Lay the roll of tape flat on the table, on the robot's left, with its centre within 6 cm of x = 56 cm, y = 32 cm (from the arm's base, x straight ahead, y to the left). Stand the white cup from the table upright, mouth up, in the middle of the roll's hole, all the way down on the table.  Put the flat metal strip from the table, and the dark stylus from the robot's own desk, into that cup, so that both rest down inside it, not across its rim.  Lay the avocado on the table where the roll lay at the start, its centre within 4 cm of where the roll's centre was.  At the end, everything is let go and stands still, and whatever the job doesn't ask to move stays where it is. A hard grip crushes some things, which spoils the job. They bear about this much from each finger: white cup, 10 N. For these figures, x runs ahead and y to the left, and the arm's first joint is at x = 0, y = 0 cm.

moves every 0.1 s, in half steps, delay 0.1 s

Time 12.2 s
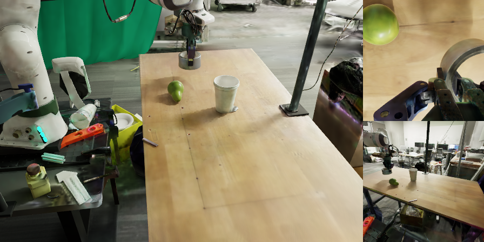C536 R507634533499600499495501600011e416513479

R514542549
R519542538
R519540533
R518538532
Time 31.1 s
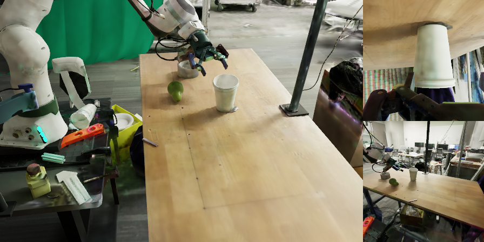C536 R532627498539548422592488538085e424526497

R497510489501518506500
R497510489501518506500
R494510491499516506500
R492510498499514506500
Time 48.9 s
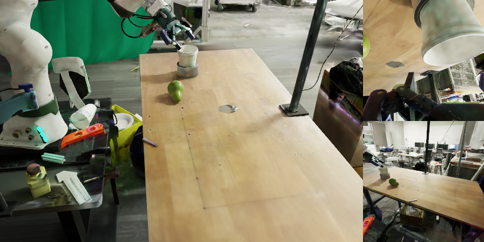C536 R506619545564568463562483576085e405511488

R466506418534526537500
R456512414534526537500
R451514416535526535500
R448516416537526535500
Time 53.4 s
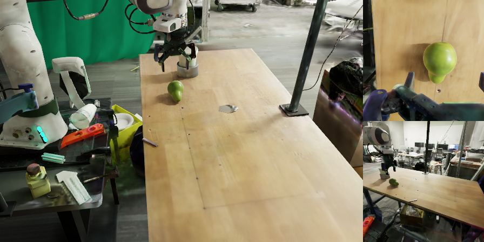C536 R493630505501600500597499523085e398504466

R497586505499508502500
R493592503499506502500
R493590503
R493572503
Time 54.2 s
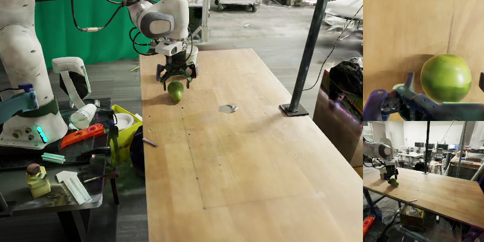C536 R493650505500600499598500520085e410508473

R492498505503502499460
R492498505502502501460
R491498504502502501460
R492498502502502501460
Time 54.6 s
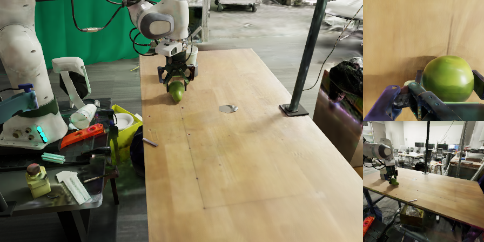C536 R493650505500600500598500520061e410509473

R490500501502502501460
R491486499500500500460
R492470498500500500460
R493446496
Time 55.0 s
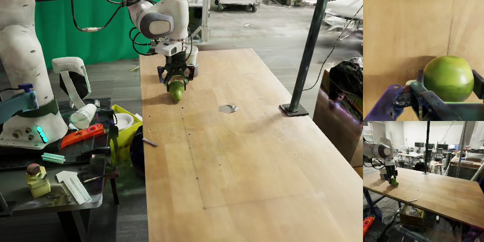C536 R493650506500600500598500520060e409508473

R494424494
R492432490
R493450489
R492470486
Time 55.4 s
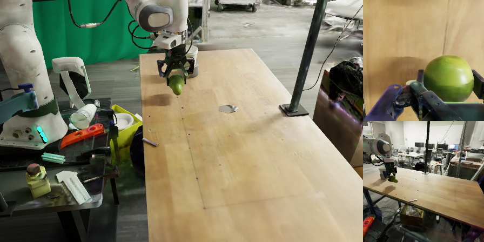C536 R493643507501600502598499520060e406506471

R492486486
R492494486495502504490
R493494484495502504490
R497492486
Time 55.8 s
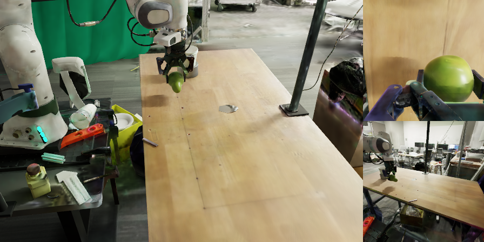C536 R492641507500600502598499520060e404506470

R501492491
R503492495
R503494499
hold
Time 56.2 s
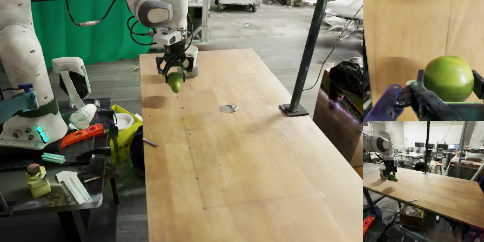C536 R492640506499600500598501519060e403505469

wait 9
R520504482500496500490
R539504463500490500490
R557506441500486500490
R569508430500482500490
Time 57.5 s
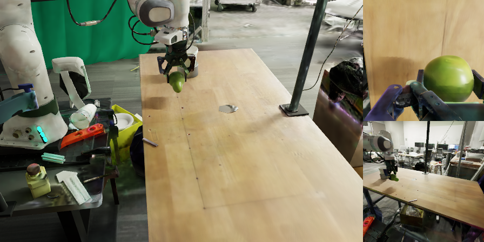C536 R496639502500600500598500520060e405506469

R573510427500480500490
R574510430500480500490
R573510435501480503490
R573510439501480503490
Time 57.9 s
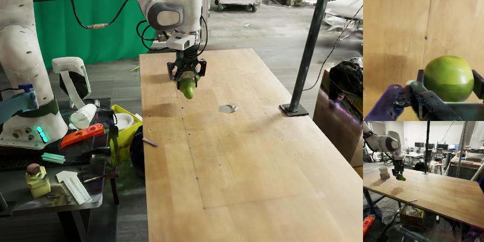C536 R505639491501600499596499526060e409507468

R574510440503480502490
R574512440503480502490
R573512442505480503490
R573512442505480503490
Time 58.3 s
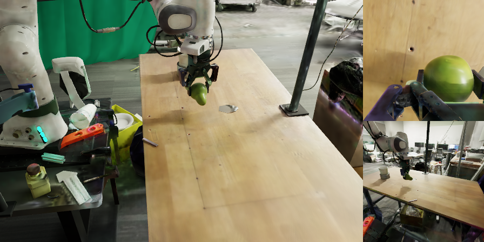C536 R515639481501600497594500534060e415510468

R575512443506480501490
R575512443506480501490
R575512443506480501490
R578512442506480501490
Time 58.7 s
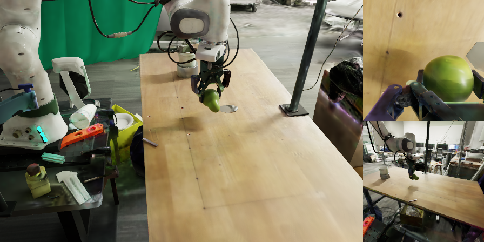C536 R526639469500600497591501542060e422514467

R578514442506480501490
R580514443506480501490
R580518443506480501490
R577518447506480501490
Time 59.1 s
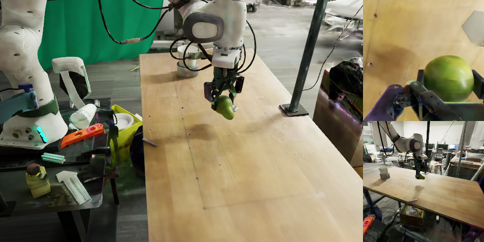C536 R536640458500600497587501549060e429519465

R561518465506484501490
R553524474507484500490
R547528482507486500490
R543530484507488500490
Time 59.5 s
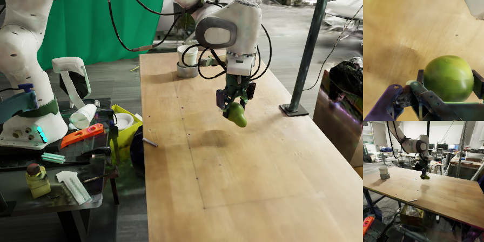C536 R543641451500600497584502554060e435524463

R538528488507488500490
R530530497507490500490
R520530505507492500490
R514530511507494500490
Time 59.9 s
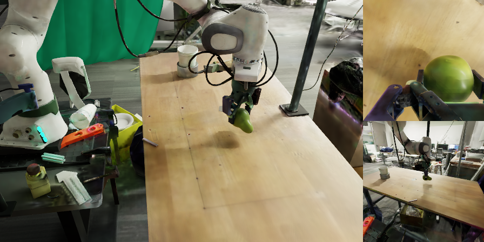C536 R546644448499600496583503556060e438527462

R512530512508494498490
R512528512508496498490
R511526509508496498490
R514524508509496496490
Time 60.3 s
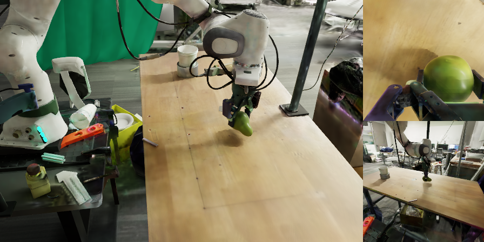C536 R546647448498600496583504556060e440529462

R514520508508494495490
R514516508508494495490
R515512509508494495525
R515510509508496495525
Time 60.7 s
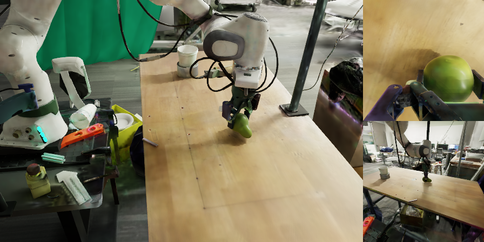C536 R546649448497600497582504556060e441530462

R515510509508496495525
R514512508508496495519
R513512506506496494510
R511508502503498495500
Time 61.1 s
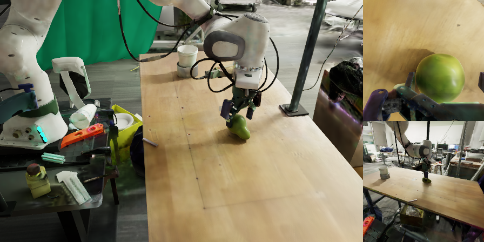C536 R547649449498600499582502557084e441530462

R506506501
hold
hold
hold
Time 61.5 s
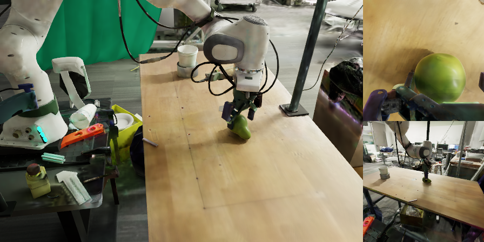C536 R548650449500600500581500558085e441531462

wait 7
R497466501
R497434501
R484404492502498504500
R465386485505498510500
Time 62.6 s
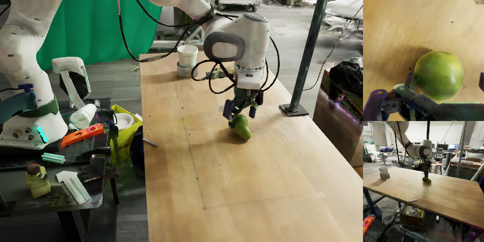C536 R549645449502600500581498558085e440529461

R437406473513494520460
R420432462522490525460
R410464456528490531460
R405484456529488532461
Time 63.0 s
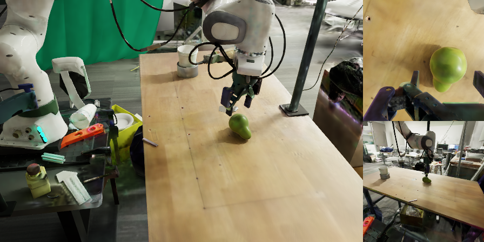C536 R542634446494600507580501560068e435524458

R408496459532488532470
R411500466532488532480
R414502468532488532489
R419504467530488531500
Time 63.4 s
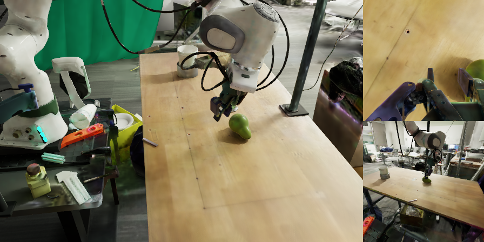C536 R528634438479595521576503565035e435524452

R422512466530488531500
R426516464532488532500
R426520464531488533500
R427522462531488533500
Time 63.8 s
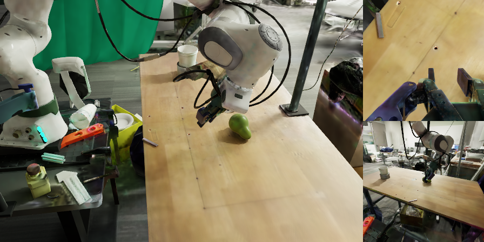C536 R515635433464587534572503569034e436526446

R428522460531488533500
R430522461531488533500
R454514472523492524500
R460514473520492522500
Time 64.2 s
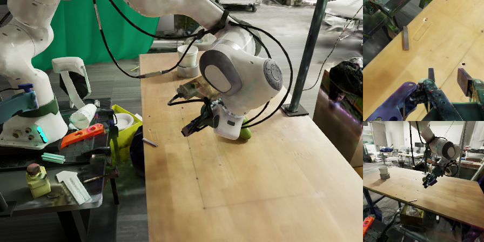C536 R503639427450574544567502574034e440533440

R461510476520492522500
R460508478517492522500
R471506478513494517500
R474506477511494516500
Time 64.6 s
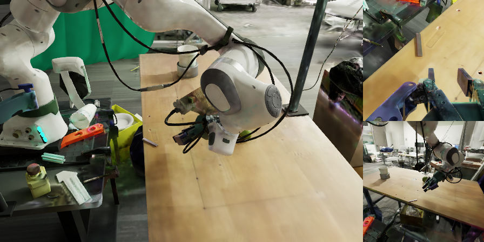C536 R497642424443565549565500576034e443538436

R476502478509494515500
R475500480508494514500
R478500479505494515500
R478500479505494515500
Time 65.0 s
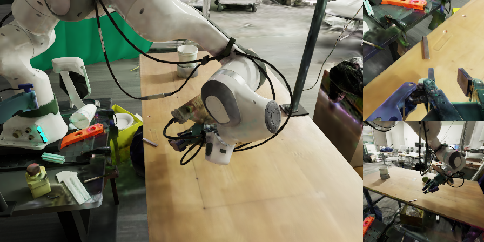C536 R493644423439559552564498577034e445543433

R478500479503494514500
R479500477503494514500
R479500477503492514500
R482498480502492513500
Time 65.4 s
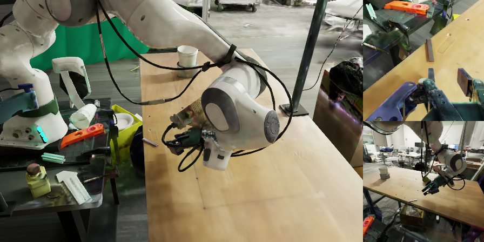C536 R492644422437556554564497577034e446545432

R485496482499494509500
R489494484498494508500
R491492485498494508500
R491492485498494508500
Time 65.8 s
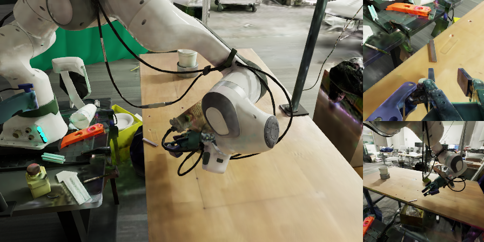C536 R491645422436554554563497578034e446546431

R489492484498496508500
R492494486496496507500
R496498491
R499500497
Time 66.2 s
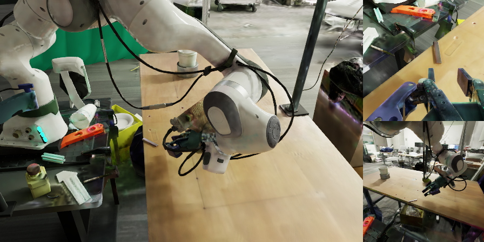C536 R489644419433553552561499579034e447547431

R500500500
hold
hold
hold
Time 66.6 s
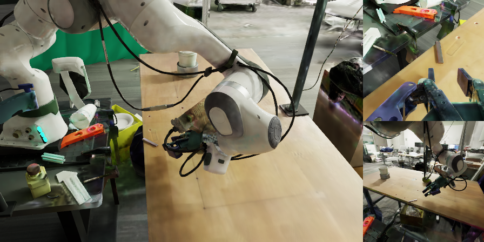C536 R489644419433553552561500580034e447548431

hold
R481508516
R459516531500498500500
R441524546
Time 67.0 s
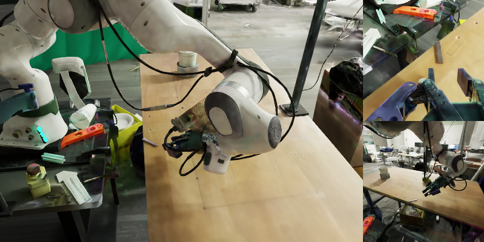C536 R489644420432552552561500579034e447547431

R427530554499496497500
R431528551498494496500
R438526544499494494500
R454518528498496492500
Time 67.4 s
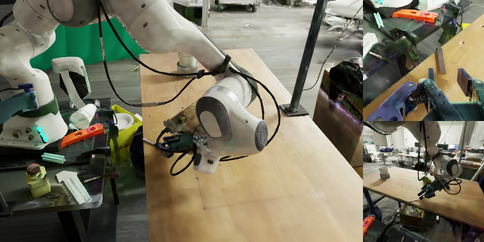C536 R482649426430550551560502580034e446544433

R466514517499498490500
R477510507499498490500
R482510503501498491500
R485508502501498491500
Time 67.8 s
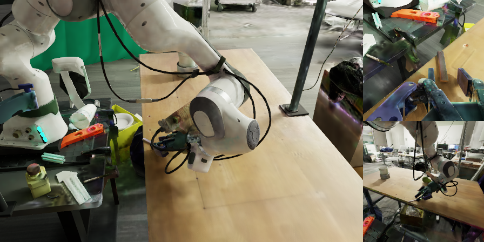C536 R479652428430550551560502580034e445542434

R486506503501498491500
R487506502501498491500
R487506502501498491500
R487506502501498491466
R487506502501498491466
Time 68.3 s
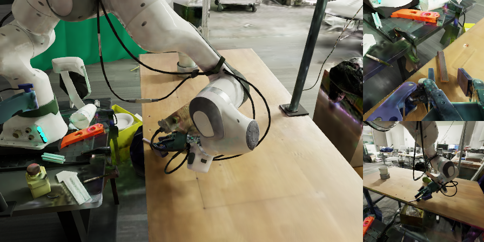C536 R479652428430550551559502580032e445541434

R486506503500498493468
R486506503500498496478
R486506503500498500487
R489506503500498500490
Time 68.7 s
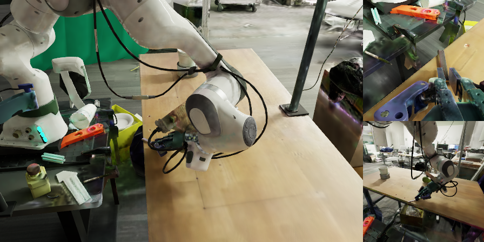C536 R478652429432553550559500581010e444539435

R494490501499500502490
R498472499499500502490
R501444498
R503418499
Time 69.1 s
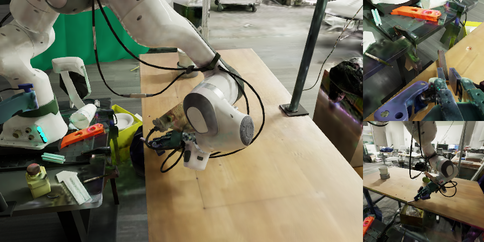C536 R477651429432553550559500581010e443538436

R503424499
R499440502
R496462502
R493476503500500507490
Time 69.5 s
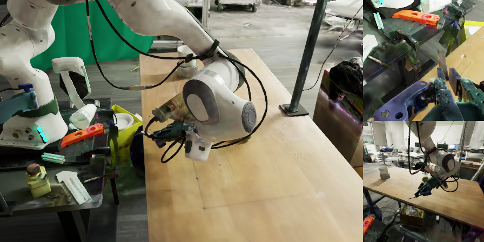C536 R478644428433555549559499581010e440534437

R496482502502500508490
R497482501502500508490
R502484501
R506488499
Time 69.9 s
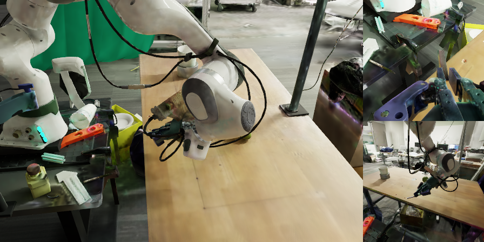C536 R476643429432553550558499581010e440533437

R509492496
R509496496
R507500497
R504504498
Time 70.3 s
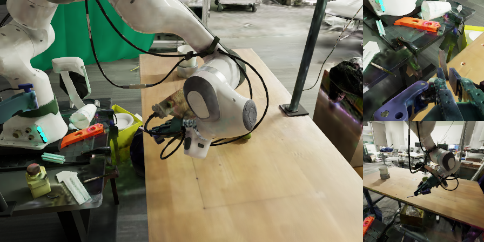C536 R477641429431553550558500581010e440533437

R503506499
R501508498
R500506500
hold
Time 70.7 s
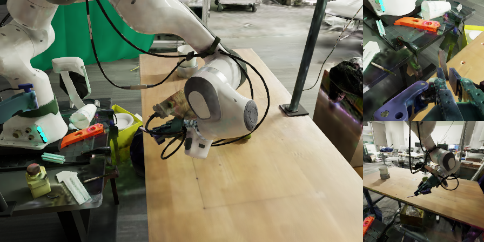C536 R477641429431552550559500581010e440534437

hold
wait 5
R504488524498498492490
R511478547496494488490
R514470572493492481490
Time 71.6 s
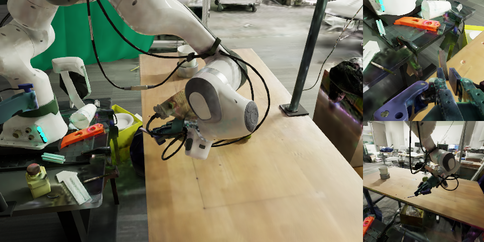C536 R478641429431553549558500581010e440533437

R515466589491492476490
R512468599491492473490
R508470601491494473490
R506472600493494472490
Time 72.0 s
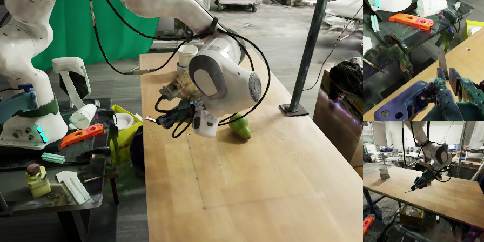C536 R482636440432560542552499586010e437528443

R505474599493496472490
R505476599493496472490
R505478599493498472490
R506478597495498474490
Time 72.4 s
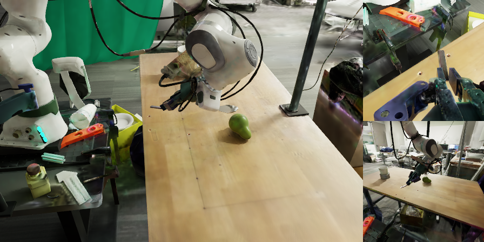C536 R485632453436568535546497589010e430520450

R506478597495496474490
R507476596495496474490
R508478597496496472490
R508476597496496472490
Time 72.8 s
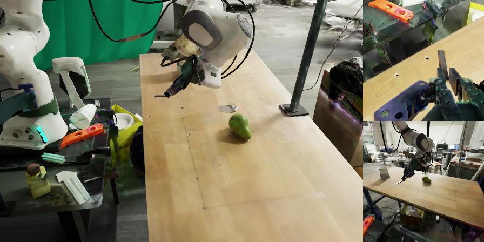C536 R488627468443577528540496592010e424515456

R508476597496498472490
R508476594495498474490
R508478594495496474490
R509478592495496474490
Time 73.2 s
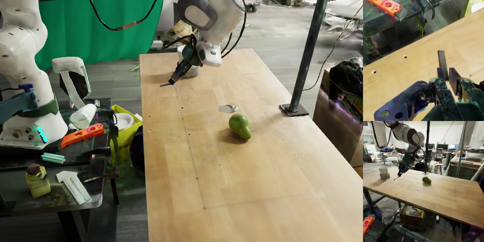C536 R490624481449583524535495594010e419511459

R508480590495496474490
R509478588495494474490
R509478585495494474490
R511478582492494474490
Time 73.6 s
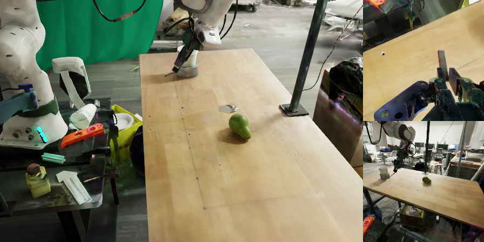C536 R493620495457588519530494595010e414509463

R510480579492492474490
R513480578492492474490
R514480579492492474490
R519478580492492474490
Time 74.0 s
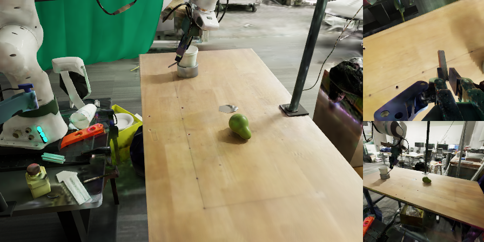C536 R495616510467593514524494597010e411508467

R521476581492492474490
R524474583492492474490
R526474584492490474490
R527476585492490474490
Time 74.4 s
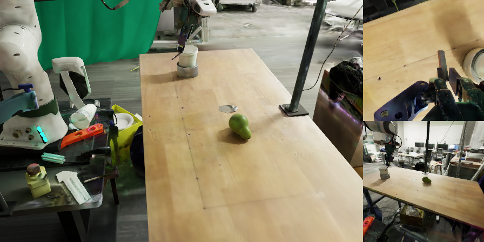C536 R498612523477597508518496598010e409508470

R529478586492490474490
R531480587494492475490
R533484591494492475490
R534490594496490476490
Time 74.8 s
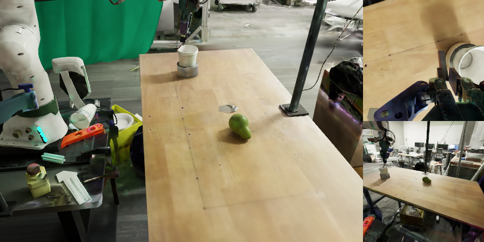C536 R500607534486599504513498599010e409508473

R534494596496490476490
R531524583497492482490
R529552567498494485490
R524582545499496490490
